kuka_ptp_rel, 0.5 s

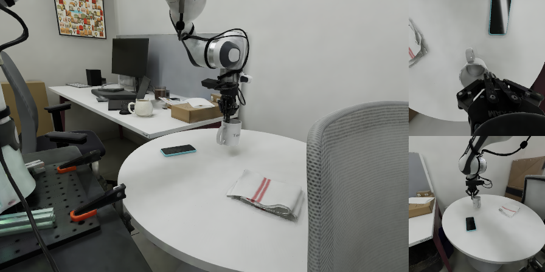R joints 5 55 9 -73 -10 128 24, 735 138 128, -1 0 -100, 15 99 0, 6. Camera 86 -518 388, 59 73 -34, 79 -61 5

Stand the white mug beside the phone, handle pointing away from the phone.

PTP_REL {A1 0.07, A2 0.10, A3 -0.06, A4 0.21, A5 0.07, A6 -0.09, A7 -0.03}
GRIP(0.1)
